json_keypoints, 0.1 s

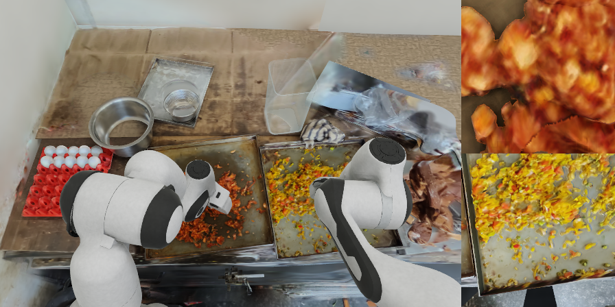R 330 -267 319, 1 1 -100, 0 -100 -1, 78. L 409 138 33, 0 1 -100, -40 -92 -1, 29. Camera 2 20 1164, 48 3 -88, 4 -100 -1
{"right": {"points": [328.2, -268.2, 439.4, 329.8, -217.6, 320.1, 329.7, -315.5, 318.7]}, "left": {"points": [409.1, 137.2, 153.5, 399.5, 115.6, 33.3, 419.2, 161.0, 33.7]}}

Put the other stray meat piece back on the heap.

{"right": {"points": [328.2, -268.2, 439.3, 329.8, -217.5, 320.1, 329.7, -315.5, 318.7]}, "left": {"points": [427.2, 132.6, 192.9, 421.6, 108.9, 72.8, 432.8, 157.0, 72.9]}}
